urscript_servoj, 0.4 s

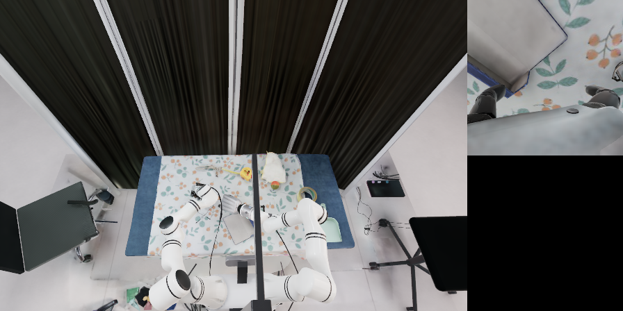R joints 76 -93 6 -86 -47 34 -68, 416 45 75, 21 -8 -98, 31 95 -1, 98, tips -5 71 142, -10 156 140, -19 85 83, -35 87 75, -51 85 66. L joints -63 -109 -72 -55 -30 72 144, 450 206 36, -49 -9 -86, 85 15 -50, 3, tips -2 99 108, 16 109 137, 24 79 93, 38 81 81, 52 81 67. Camera -86 48 1362, 54 -1 -84, -1 -100 1
servoj([1.3270, -1.6182, 0.1023, -1.5096, -0.8211, 0.6008, -1.1851]) # right
rq_move(19) # right
set_thumb([-0.005, 0.071, 0.142]) # right
set_index([-0.010, 0.156, 0.140]) # right
set_middle([-0.019, 0.085, 0.083]) # right
set_ring([-0.035, 0.087, 0.075]) # right
set_little([-0.051, 0.085, 0.066]) # right
servoj([-1.1070, -1.8991, -1.2645, -0.9593, -0.5195, 1.2605, 2.5047]) # left
rq_move(248) # left
set_thumb([-0.002, 0.099, 0.108]) # left
set_index([0.016, 0.109, 0.137]) # left
set_middle([0.024, 0.079, 0.093]) # left
set_ring([0.038, 0.081, 0.081]) # left
set_little([0.052, 0.081, 0.067]) # left

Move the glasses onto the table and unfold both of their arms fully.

servoj([1.3368, -1.7242, 0.1334, -1.4069, -0.8524, 0.6161, -1.1442]) # right
rq_move(5) # right
set_thumb([-0.005, 0.072, 0.142]) # right
servoj([-1.1061, -1.8988, -1.2648, -0.9608, -0.5196, 1.2610, 2.5043]) # left
rq_move(255) # left
